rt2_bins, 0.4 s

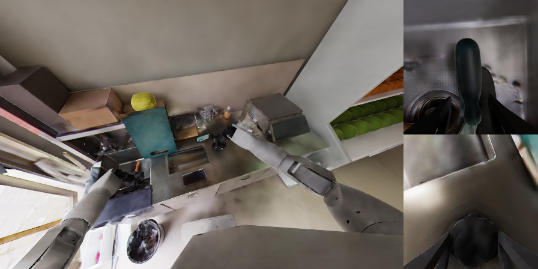R 620 -128 16, 8 41 -91, 98 -19 0, 53. L 487 484 -135, 2 -35 -94, -100 -7 0, 46. Base. Head -8 52. Camera 167 52 778, 60 -9 -79, -15 -99 0

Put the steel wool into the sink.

0 130 134 182 163 118 129 219 131 129 205 93 122 131 121 128 128 128 128 128
